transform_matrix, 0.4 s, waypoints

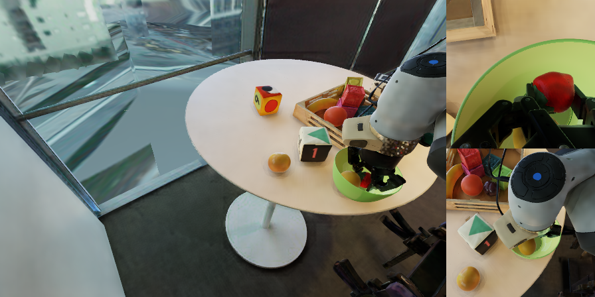R 393 -61 23, -3 -22 -98, -99 16 0, 42. Camera 316 441 499, 58 -38 -72, -55 -83 0
matrix: -0.152 -0.988 -0.034 0.393 -0.964 0.156 -0.215 -0.061 0.218 0.000 -0.976 0.023; gripper: 0.042

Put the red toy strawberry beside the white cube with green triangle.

matrix: -0.153 -0.987 -0.043 0.397 -0.964 0.158 -0.216 -0.058 0.220 0.008 -0.976 0.086; gripper: 0.002
